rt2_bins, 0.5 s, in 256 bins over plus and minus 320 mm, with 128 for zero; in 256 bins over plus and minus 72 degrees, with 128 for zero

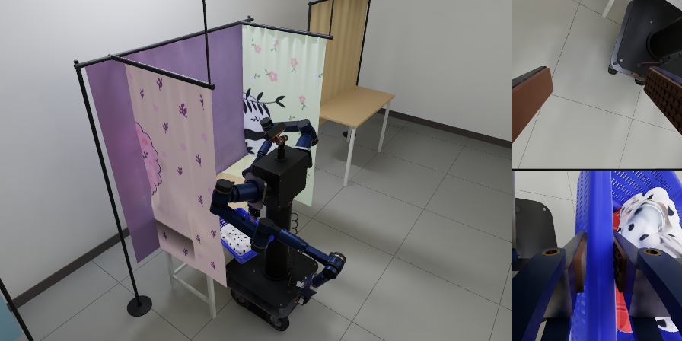R 44 122 94, -44 59 -68, 18 80 57, 17. L -458 419 111, 48 -9 -87, 30 -92 26, 75. Camera -1039 1511 1625, 51 -66 -55, -79 -61 0

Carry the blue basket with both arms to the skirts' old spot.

0 128 128 128 128 128 128 255 132 118 127 125 126 135 1
